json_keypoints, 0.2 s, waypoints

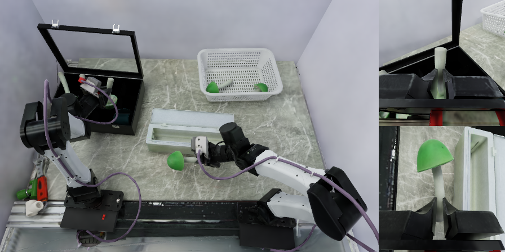R 157 -49 91, 3 84 -55, 99 7 15, 12. L 413 330 131, 92 -40 -2, -40 -91 -12, 10. Camera -191 -28 939, 50 2 -87, 8 -100 2
{"right": {"points": [153.4, -149.0, 156.7, 141.1, -49.6, 88.7, 172.3, -47.4, 93.6]}, "left": {"points": [302.5, 377.4, 132.9, 406.7, 316.1, 129.0, 418.7, 343.6, 132.6]}}

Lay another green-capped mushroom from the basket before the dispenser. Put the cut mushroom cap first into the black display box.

{"right": {"points": [152.2, -148.2, 145.7, 147.0, -48.3, 78.6, 166.7, -46.9, 82.1]}, "left": {"points": [301.7, 379.5, 120.6, 407.9, 322.8, 116.8, 415.8, 341.0, 119.2]}}
